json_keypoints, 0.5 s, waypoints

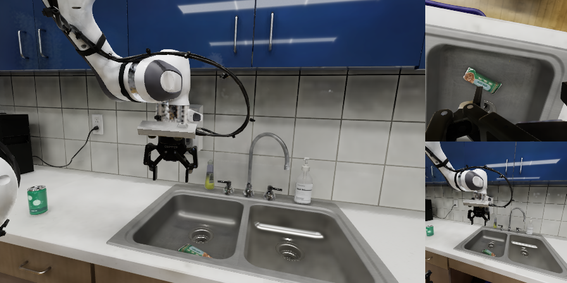R 426 -97 223, 3 3 -100, -23 97 3, 87. Camera -101 -347 432, 96 24 -15, 25 -97 3
{"arm": {"points": [422.4, -101.1, 343.0, 438.1, -149.2, 221.7, 413.5, -44.7, 224.6]}}

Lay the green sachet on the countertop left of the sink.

{"arm": {"points": [528.8, -123.6, 199.9, 568.8, -156.7, 79.1, 486.0, -88.3, 80.7]}}
